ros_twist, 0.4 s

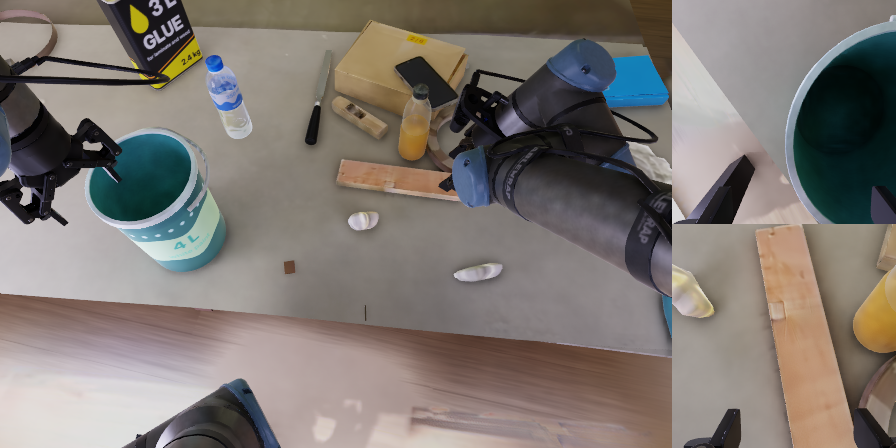R 587 -126 92, 11 41 -90, 96 -26 0, 74. L 371 421 269, 4 5 -100, 83 -55 0, 88. Camera 86 7 759, 48 10 -87, 10 -99 -5

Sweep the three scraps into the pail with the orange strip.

right_twist: {linear: {x: 0.051, y: 0.057, z: -0.082}, angular: {x: -0.01, y: 0.02, z: 0.32}}
right_gripper: {position: 0.075}
left_twist: {linear: {x: -0.001, y: 0.020, z: -0.042}, angular: {x: -0.11, y: 0.05, z: 0.26}}
left_gripper: {position: 0.088}
